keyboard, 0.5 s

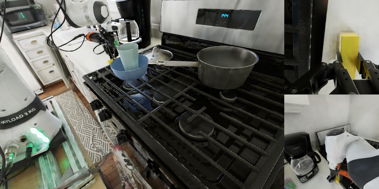R -216 351 812, 1 100 0, -70 0 71, 28. Camera 371, -7 62 78, 99 12 0

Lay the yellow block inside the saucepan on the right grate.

> r45 x28
